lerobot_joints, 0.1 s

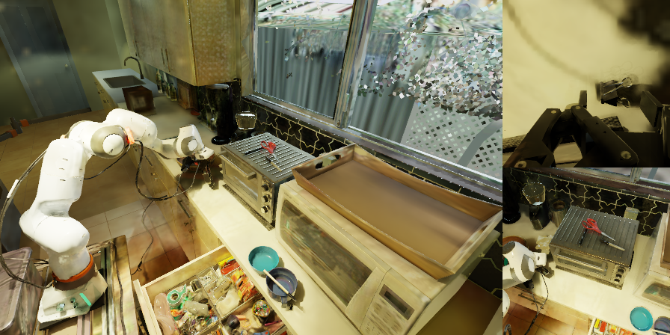R joints 35 28 -6 -100 -19 133 59, 625 290 35, 22 -19 -96, 30 94 -12, 64. Camera 301 -810 822, 40 76 -52, 89 -46 0
{"j1.pos": 34.6, "j2.pos": 27.6, "j3.pos": -6.3, "j4.pos": -100.2, "j5.pos": -19.4, "j6.pos": 133.3, "j7.pos": 58.7, "grip.pos": 72}

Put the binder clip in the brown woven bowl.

{"j1.pos": 34.3, "j2.pos": 28.3, "j3.pos": -6.4, "j4.pos": -101.8, "j5.pos": -19.8, "j6.pos": 136.8, "j7.pos": 58.7, "grip.pos": 72}
